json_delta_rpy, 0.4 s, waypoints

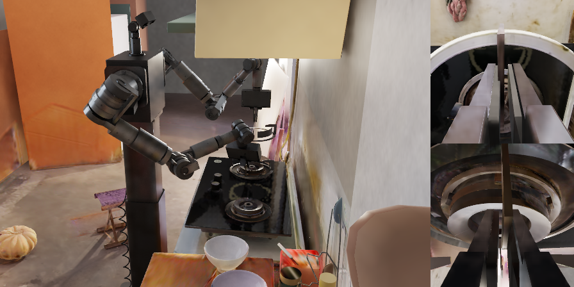R 476 119 161, 13 54 -83, -97 23 0, 4. L 507 389 309, -1 0 -100, 100 -3 -1, 4. Camera 517 -1776 960, -10 93 -34, 99 10 0

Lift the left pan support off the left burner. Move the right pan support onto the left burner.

{"right": {"position": {"x": -1.5, "y": 1.4, "z": -2.5}, "rotation": {"roll": -0.2, "pitch": 0.1, "yaw": -0.1}, "grip": 0.00}, "left": {"position": {"x": 1.1, "y": -4.7, "z": -1.1}, "rotation": {"roll": -0.4, "pitch": -0.2, "yaw": -0.3}, "grip": 0.00}}
